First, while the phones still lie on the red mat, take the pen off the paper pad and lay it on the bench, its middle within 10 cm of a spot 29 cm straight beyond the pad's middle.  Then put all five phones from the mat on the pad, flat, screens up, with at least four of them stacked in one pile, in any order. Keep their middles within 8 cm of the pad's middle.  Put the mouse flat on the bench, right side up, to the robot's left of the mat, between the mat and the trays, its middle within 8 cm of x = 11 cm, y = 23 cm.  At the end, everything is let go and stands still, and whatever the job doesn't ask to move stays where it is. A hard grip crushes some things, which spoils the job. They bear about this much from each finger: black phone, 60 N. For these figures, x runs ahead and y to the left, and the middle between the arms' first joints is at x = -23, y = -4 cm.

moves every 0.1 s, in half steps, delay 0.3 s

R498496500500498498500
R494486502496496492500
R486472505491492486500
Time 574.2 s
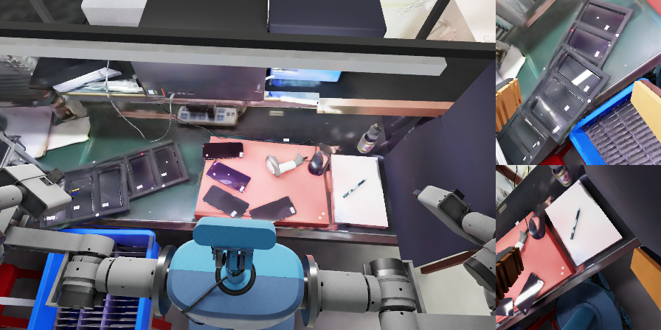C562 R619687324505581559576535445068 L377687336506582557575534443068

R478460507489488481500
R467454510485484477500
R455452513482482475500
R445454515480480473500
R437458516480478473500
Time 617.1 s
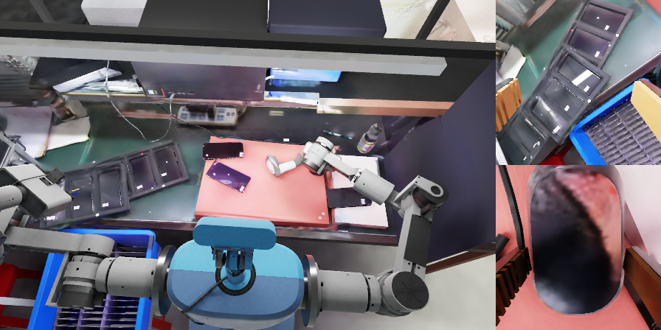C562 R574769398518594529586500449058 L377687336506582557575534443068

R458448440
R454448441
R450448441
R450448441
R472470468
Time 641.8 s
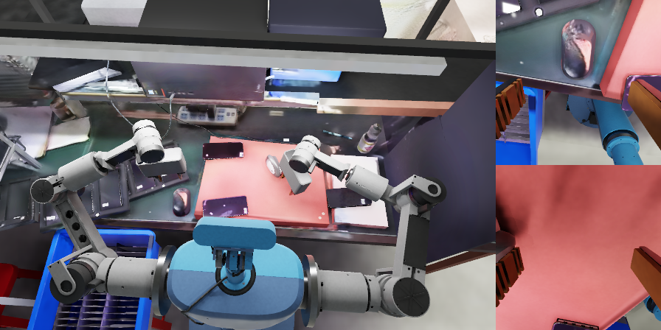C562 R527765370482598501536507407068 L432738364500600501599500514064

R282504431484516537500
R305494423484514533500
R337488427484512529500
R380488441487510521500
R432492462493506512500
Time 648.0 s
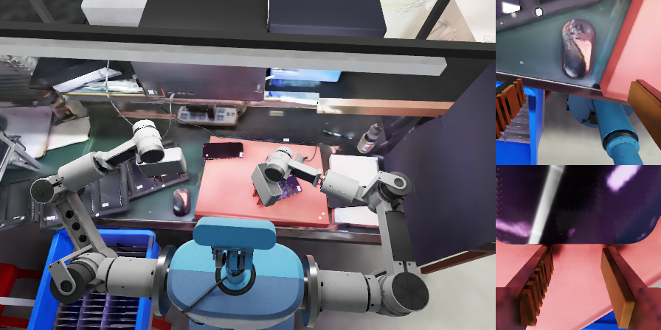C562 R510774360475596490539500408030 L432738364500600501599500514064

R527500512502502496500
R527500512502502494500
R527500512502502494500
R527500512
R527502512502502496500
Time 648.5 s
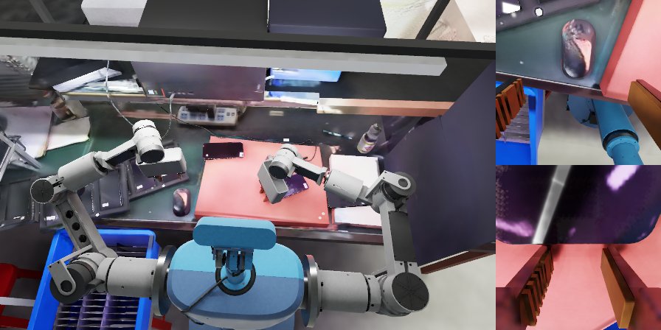C562 R517774363479597491538499408030 L432738364500600501599500514064

R527502512504502494500
R525500513504502494500
R527500512502504496500
R527500512502504496500
R527500514502504496500
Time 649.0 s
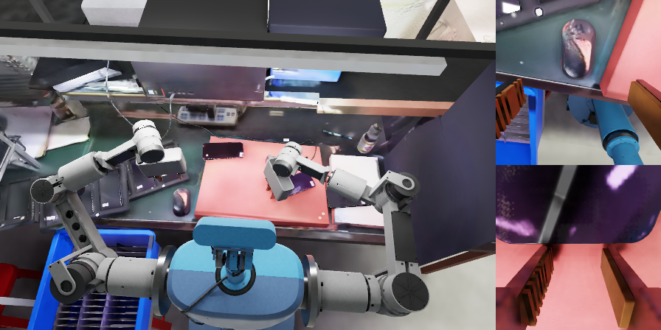C562 R524774367484598493537500407030 L432738364500600501599500514064

R525502513502504496500
R525502513502504494500
R527500512502504494500
R527500512502504496500
R527500514502506496500
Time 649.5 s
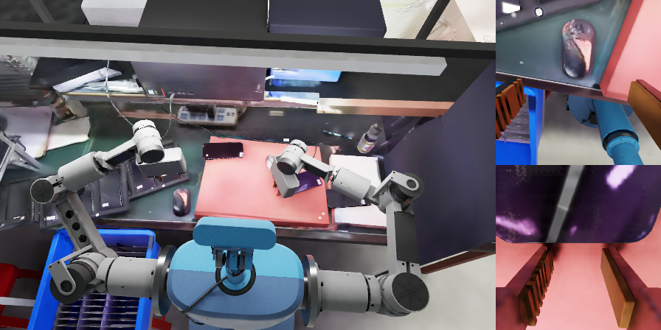C562 R530774370488599496533500406030 L432738364500600501599500514064

R527502514502506494500
R525502513502506494500
R525500513502506496500
R527500512502506496500
R527500512500506494500
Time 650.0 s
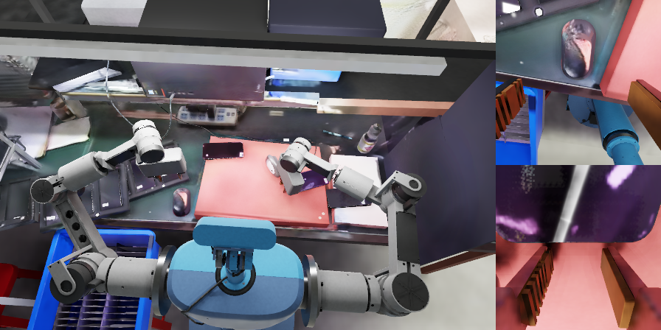C562 R537774374492600498529500404030 L432738364500600501599500514064

R525500513500506494500
R527502510502506496500
R527502510502506496500
R527500512502508494500
R527500512502508494500
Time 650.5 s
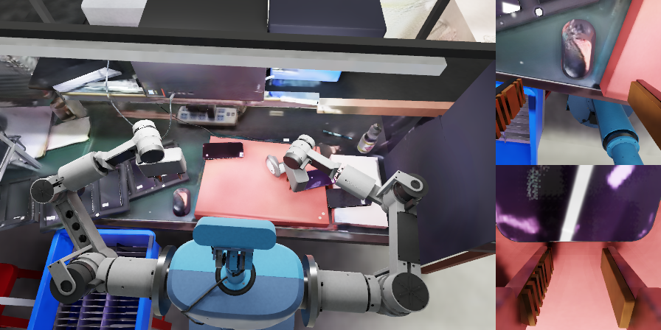C562 R543774377496600499524500403030 L432738364500600501599500514064

R527500510500506496500
R527500508500506496500
R527500508502506496500
R527500508502504496500
R529502508500504496500
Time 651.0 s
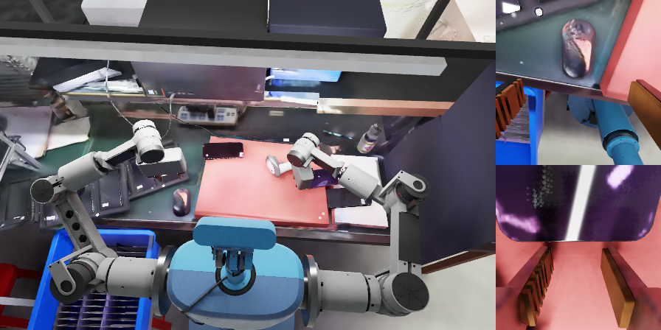C562 R551774380501600500517500401030 L432738364500600501599500514064

R529502508
R528500506500504496500
R528500506502504496500
R528500506502502496500
R530500506
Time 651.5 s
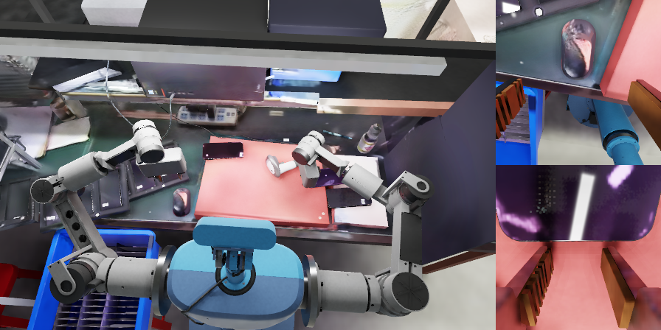C562 R558775382504600500513500401030 L432738364500600501599500514064

R528500504500502496500
R528500504
R528500504500502496500
R530500504
R528500502
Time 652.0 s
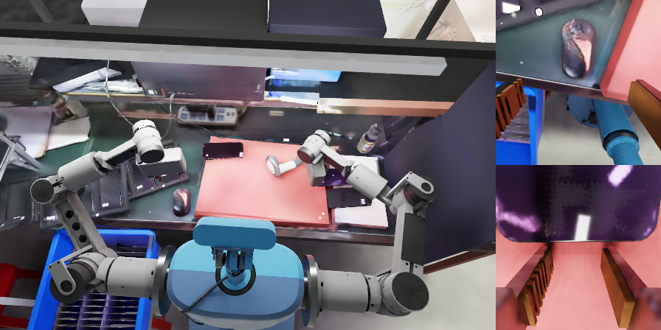C562 R565775383507600501511500401030 L432738364500600501599500514064

R528500502500500498500
R528502502
R530502502
R530500504500498498500
R528500504
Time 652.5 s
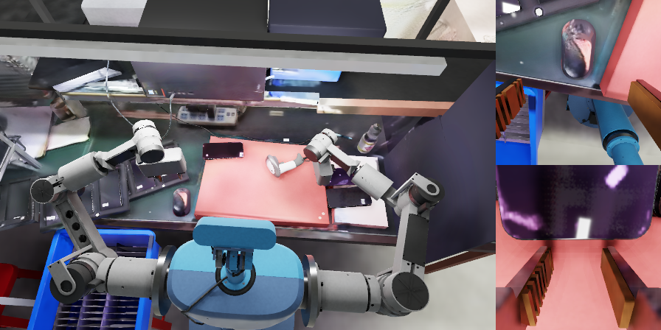C562 R573775384510600501511500401030 L432738364500600501599500514064

R504470502
R482438501
R464428502
R458430502
R474460502
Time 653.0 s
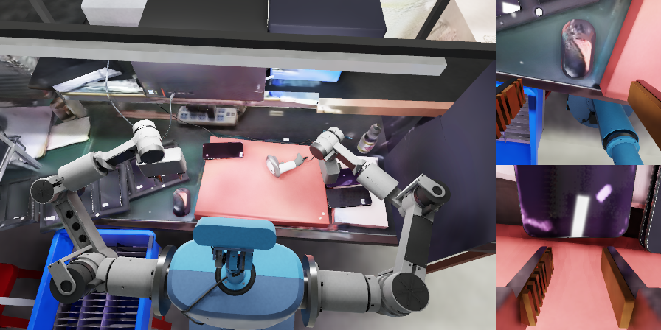C562 R576769385511599501512499401030 L432738364500600501599500514064

R492488500
hold
hold
L507502510
L524510537506496498500
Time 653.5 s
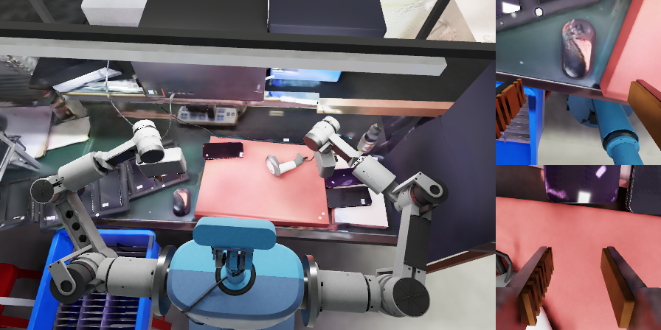C562 R571760385511599501512500401030 L432738364500600501599500514064

L544518572512494493500
L562528599515494491500
L575538614519494491500
L579546620522494493500
L579552620524494495500
L575554610524496497500
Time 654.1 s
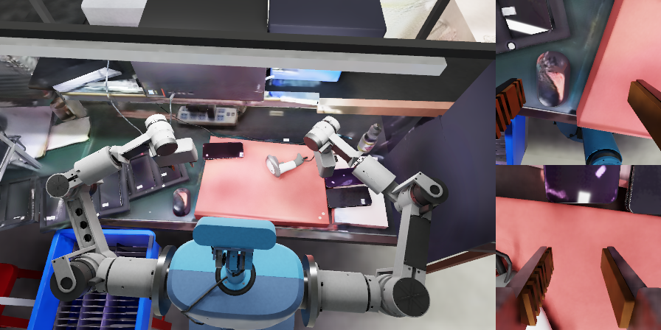C562 R571760385511599501512500401030 L445744384506599512598492518064

L566552594522498497500
L554548573518500499500
L539538552514502501500
L524522529508500502500
L509508512
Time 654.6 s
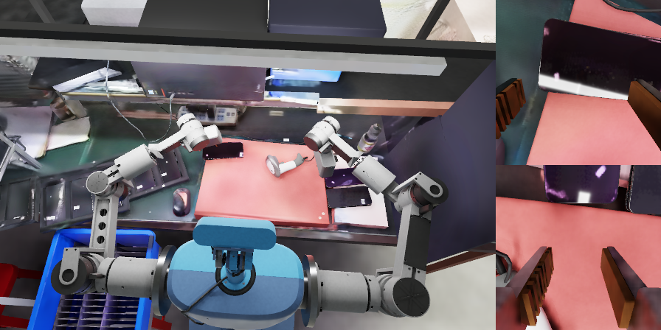C562 R571760385511599501512500401030 L463757411509594532597485519064

hold
hold
hold
hold
L503504510504502502500
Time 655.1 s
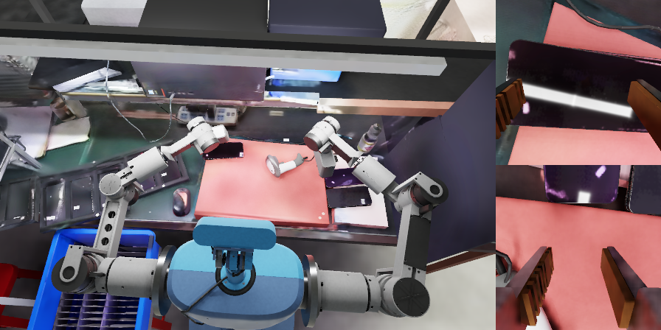C562 R571760385511599501512500401030 L466759415508593536597485518064

L510512531510504505500
L517522551519506513500
L522526559523508519500
L523528551523510521500
L520522537519508519500
L513514519513506513500
L506504506504502506500
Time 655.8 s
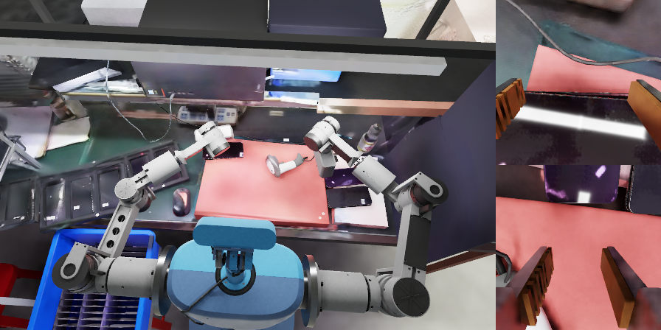C562 R571760385511599501512500401030 L470765428499586551599495510064

hold
hold
hold
hold
L500512502500500500504
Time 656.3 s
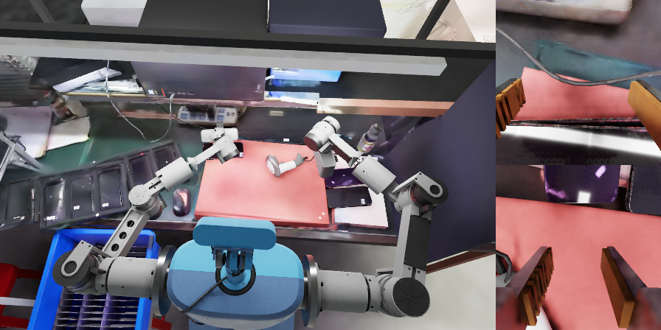C562 R571760385511599501512500401030 L472766430495583555600500508064

L498524504
L496530504
L496528504
L498518502
L500510500
L497504488500494500500
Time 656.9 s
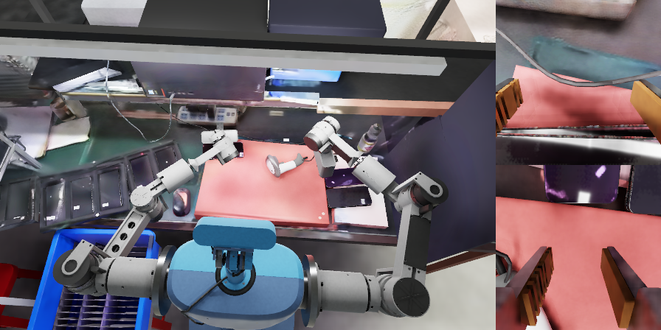C562 R571760385511599501512500401030 L471771431496583555600500508067

L497500476500488500500
L496500472500488500500
L496500474500488500500
L496500472500486500500
L498502472500486500500
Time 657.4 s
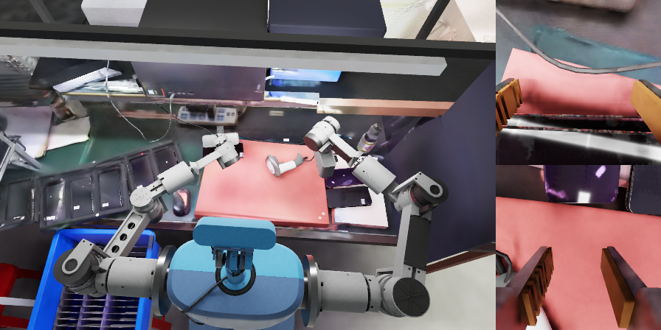C562 R571760385511599501512500401030 L471772427493583555599500514067

L502502472500486500500
L500502470500486500500
L502500470500486500500
L506500470500488500500
L506502470498490500500
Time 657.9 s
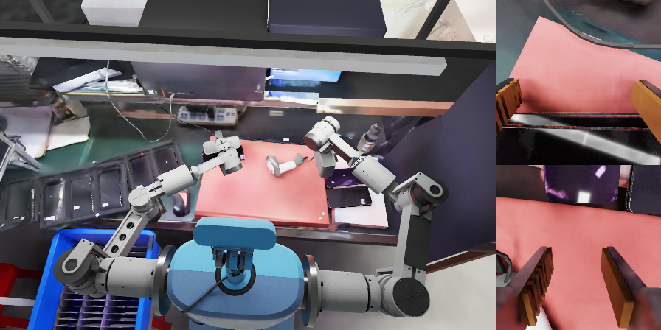C562 R571760385511599501512500401030 L470772421485582555596499527067

L504502472498490500500
L506502472500490500500
L510502469500490500500
L510502469500492500500
L510502469500492500500
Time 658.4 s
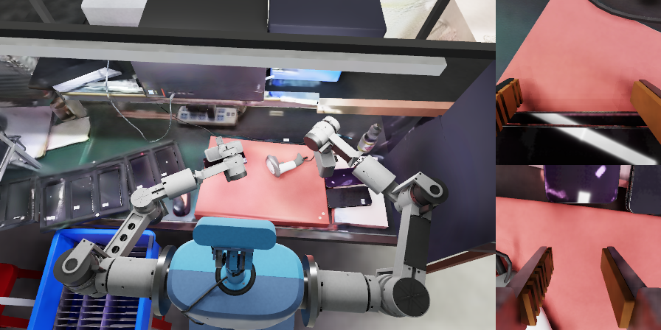C562 R571760385511599501512500401030 L471772414479582553593500537067

L510502471498494500500
L512504471498496498500
L512504471500496498500
L512502471500494500500
L512502471
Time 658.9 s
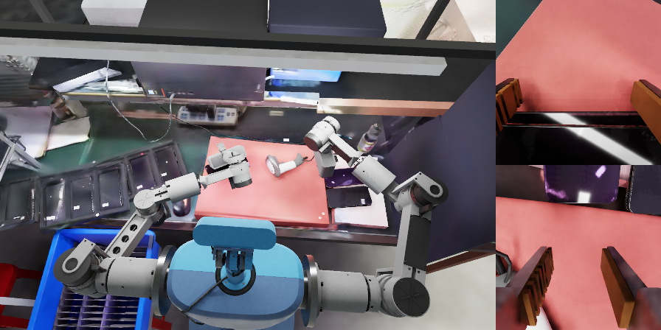C562 R571760385511599501512500401030 L473772407476582551590500543067

L514502471
L514504473
L514504471
L514502471
L516502473
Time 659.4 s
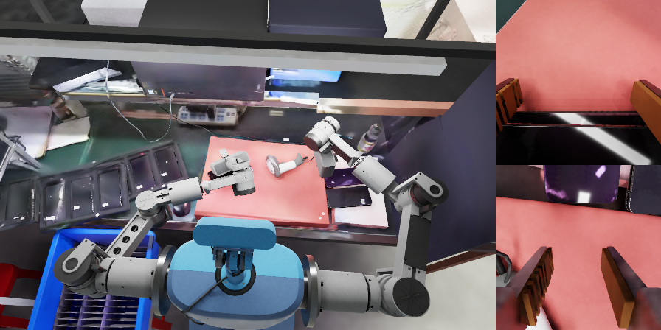C562 R571760385511599501512500401030 L475772400474582551589500546067

L516504473498502500500
L516504473498504500500
L516502473498506500500
L516502471498508500500
L516504471500508500500
